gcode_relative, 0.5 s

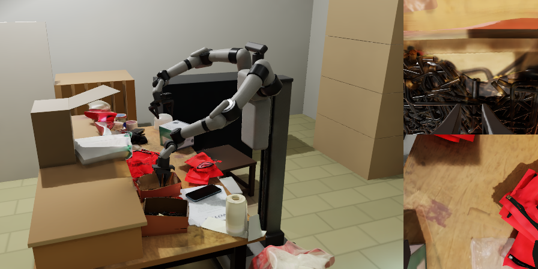R 431 -239 265, -18 47 -86, 93 36 0, 89. L 545 149 43, 14 18 -97, -99 5 -14, 15. Camera 880 1717 880, -30 -89 -34, -95 32 0

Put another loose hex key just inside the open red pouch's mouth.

T1 G91 G1 X0.0 Y0.0 Z0.0 A0.0 B0.0 C0.0 S90.0
T2 G91 G1 X1.8 Y-2.9 Z-8.6 A0.0 B0.0 C0.0 S16.4
